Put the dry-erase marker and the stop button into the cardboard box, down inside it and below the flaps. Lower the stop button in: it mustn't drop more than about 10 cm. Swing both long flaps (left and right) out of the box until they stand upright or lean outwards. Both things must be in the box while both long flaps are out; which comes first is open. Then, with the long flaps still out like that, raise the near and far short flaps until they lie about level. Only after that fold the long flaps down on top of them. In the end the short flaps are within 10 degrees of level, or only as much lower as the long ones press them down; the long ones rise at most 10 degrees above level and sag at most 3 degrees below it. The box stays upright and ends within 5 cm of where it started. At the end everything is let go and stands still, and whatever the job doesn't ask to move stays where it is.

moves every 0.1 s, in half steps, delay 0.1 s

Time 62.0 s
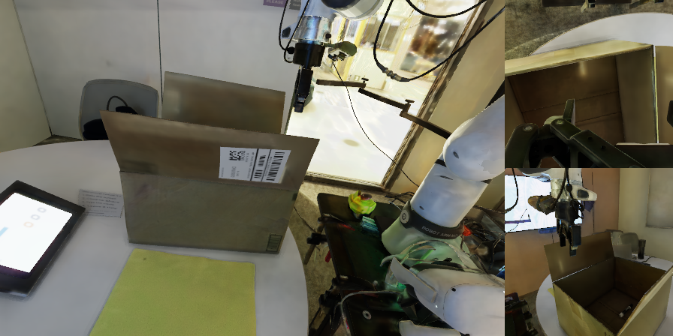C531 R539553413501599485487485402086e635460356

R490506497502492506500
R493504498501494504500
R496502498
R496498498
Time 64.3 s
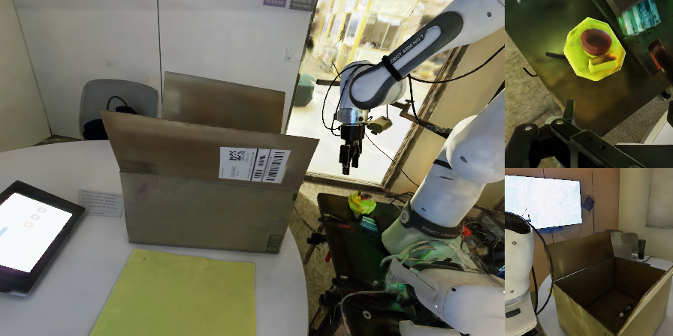C531 R603604425521594474434495425086e639460372

R543534476502512486500e503502520
R520514497504506489500
R511506507505504491500
R509502511507502492500
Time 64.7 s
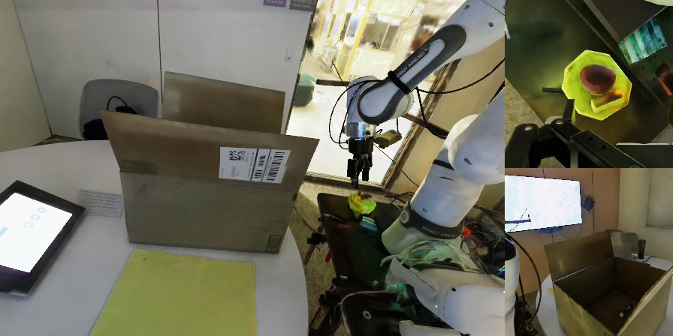C531 R610610419523593471429496430086e640460374

R509502511505502493500
R510502510504502492500
R509502508502502493500
R505502506
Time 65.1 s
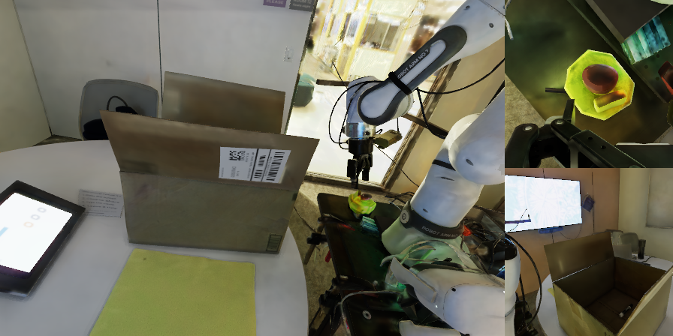C531 R610611420524593472429498430086e640460375

R505500506
R502500506
R502498506
R501498504
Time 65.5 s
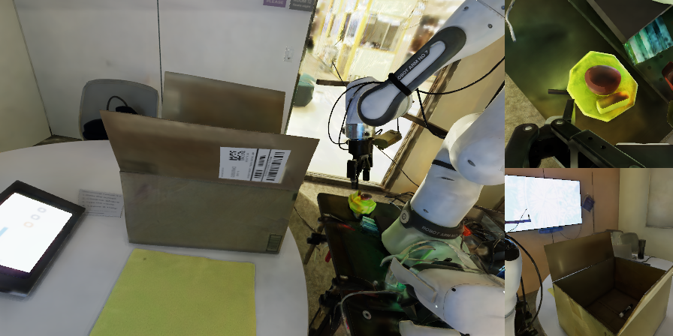C531 R611611420526593473428500430086e640460375

hold
hold
hold
hold
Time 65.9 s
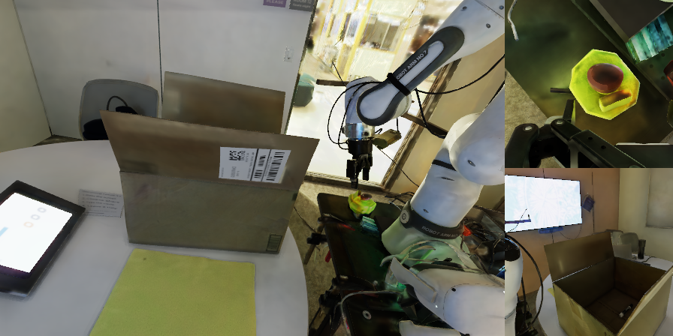C531 R611611421526593473428500431086e639460376

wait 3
R500500497500496500500
R502502499500492500500
R503508498499482498500
R506514498499472498500
R509522495498460497500
R511528494498452497500
